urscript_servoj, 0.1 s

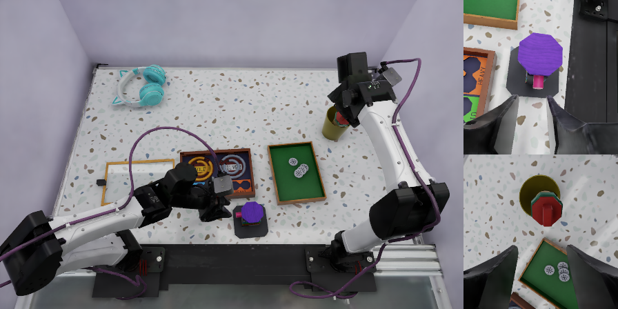R joints 8 87 89 -58 31 55, 371 -315 247, 54 -45 -71, -77 -60 -21, 60. L joints -52 60 25 4 29 8, 122 22 114, 8 -88 -46, -98 -15 13, 31. Camera -170 24 964, 48 -1 -88, 0 -100 1
servoj([0.1369, 1.5226, 1.5526, -1.0087, 0.5424, 0.9684]) # right
rq_move(79) # right
servoj([-0.9059, 1.0445, 0.4357, 0.0617, 0.5047, 0.1470]) # left
rq_move(164) # left

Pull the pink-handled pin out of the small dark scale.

rq_move(78) # right
servoj([-0.9473, 0.9831, 0.3976, 0.0192, 0.4537, 0.2679]) # left
rq_move(166) # left
